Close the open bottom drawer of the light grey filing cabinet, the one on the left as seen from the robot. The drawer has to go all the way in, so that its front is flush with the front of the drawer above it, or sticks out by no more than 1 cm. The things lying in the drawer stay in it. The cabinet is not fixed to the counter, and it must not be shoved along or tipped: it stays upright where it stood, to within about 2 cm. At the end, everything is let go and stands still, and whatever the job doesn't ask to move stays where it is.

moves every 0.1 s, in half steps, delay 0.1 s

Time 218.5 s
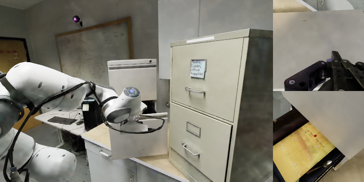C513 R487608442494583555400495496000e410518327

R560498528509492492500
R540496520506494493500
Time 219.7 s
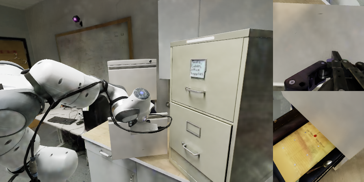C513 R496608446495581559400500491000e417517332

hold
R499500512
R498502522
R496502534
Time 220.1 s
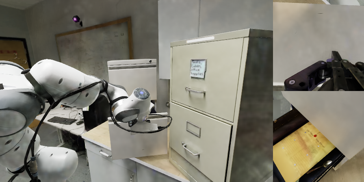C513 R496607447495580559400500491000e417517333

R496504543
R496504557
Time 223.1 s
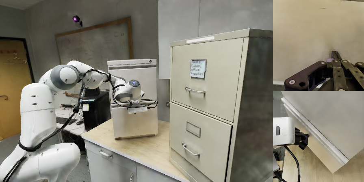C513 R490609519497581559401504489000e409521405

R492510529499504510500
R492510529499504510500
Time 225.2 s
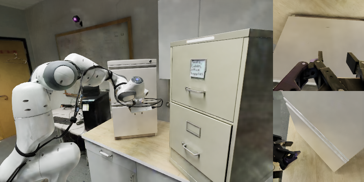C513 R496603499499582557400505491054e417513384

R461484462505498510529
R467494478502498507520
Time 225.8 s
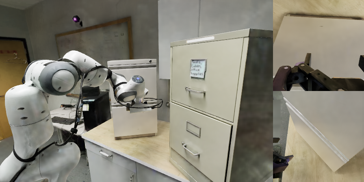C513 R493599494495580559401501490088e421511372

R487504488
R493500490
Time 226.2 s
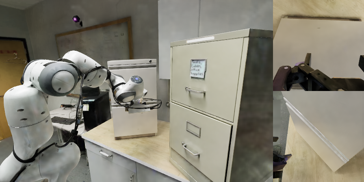C513 R491600493494581558400500491088e422511370

hold
hold
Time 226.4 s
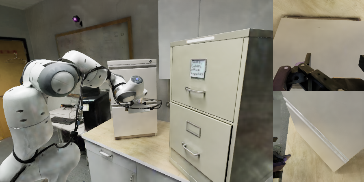C513 R491599492494580559400499491088e422511369

hold
hold
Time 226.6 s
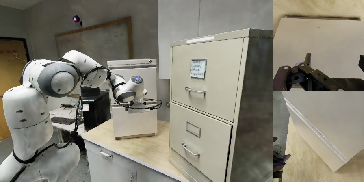C513 R491599492494580559400499491088e422511369

hold
hold
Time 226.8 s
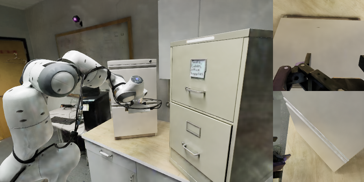C513 R491599492494580559400499490088e422511369

R502502501
R502502501
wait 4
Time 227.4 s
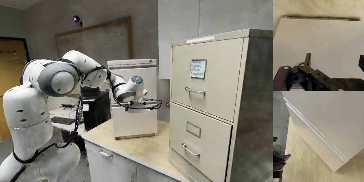C513 R491600492494581559400499490088e422511369

hold
hold
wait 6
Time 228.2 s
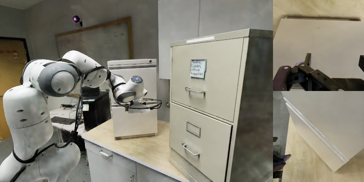C513 R491600493494581559400499491088e422511369

hold
hold
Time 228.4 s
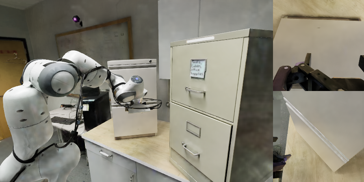C513 R491600493494581559400499491088e422511369

hold
hold
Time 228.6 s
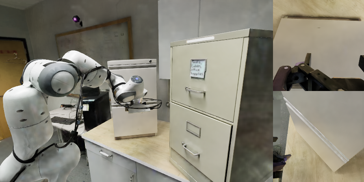C513 R491600493494581559400500491088e422511369

hold
hold
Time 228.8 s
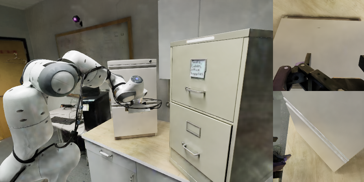C513 R491600493494581559400500491088e422511369

done
